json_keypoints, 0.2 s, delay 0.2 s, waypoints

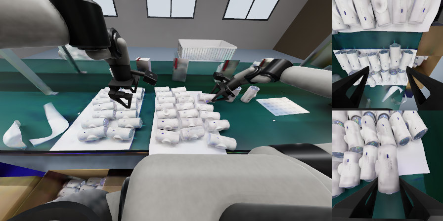R 483 -208 63, 6 58 -81, 99 -11 -1, 48. L 355 200 153, 3 1 -100, -100 1 -3, 89. Base. Camera 62 61 390, 69 -1 -72, 0 -100 2
{"right": {"points": [476.4, -277.9, 160.4, 449.4, -204.4, 63.3, 517.4, -212.1, 62.6]}, "left": {"points": [351.0, 198.0, 273.4, 300.0, 200.1, 151.9, 409.1, 199.5, 155.1]}, "base": [0.0, 0.0, 0.000]}

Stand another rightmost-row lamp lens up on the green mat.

{"right": {"points": [476.3, -281.3, 163.9, 471.1, -210.1, 66.7, 496.0, -212.9, 66.5]}, "left": {"points": [350.8, 198.8, 272.4, 299.7, 199.9, 150.9, 408.8, 199.5, 154.0]}, "base": [-0.1, -0.1, 0.001]}
